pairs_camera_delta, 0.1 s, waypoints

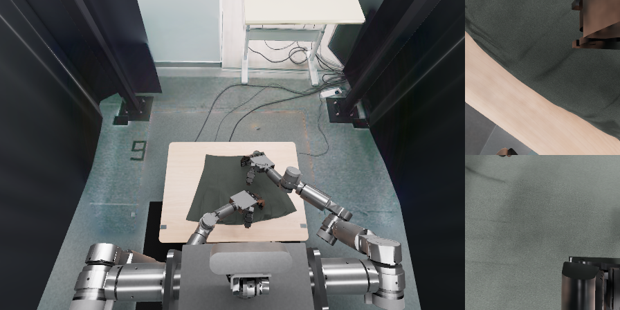R 99 110 1342, -36 75 56, -9 57 -82, 124, tips -61 -28 152, -102 -169 146, -78 -189 142, -6 -90 64. L 91 316 1243, 4 89 46, 36 -44 82, 123, tips -62 50 146, -93 189 127, -71 214 122, -11 105 33. Camera 1332, 2 -42 -91

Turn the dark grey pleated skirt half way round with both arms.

R: position x=+0 y=+1 z=+0 rotation rx=+0.4 ry=+0.1 rz=+0.5 grip=+1 thumb thumb_x=+0 thumb_y=+0 thumb_z=+0 index index_x=-1 index_y=-1 index_z=+0 middle middle_x=-1 middle_y=-1 middle_z=+0 ring ring_x=+0 ring_y=+0 ring_z=+0 | L: position x=+0 y=+1 z=+1 rotation rx=+0.4 ry=-0.1 rz=+0.2 grip=-1 thumb thumb_x=+1 thumb_y=+0 thumb_z=+0 index index_x=+0 index_y=+0 index_z=+0 middle middle_x=+0 middle_y=+0 middle_z=+0 ring ring_x=+0 ring_y=+0 ring_z=-1
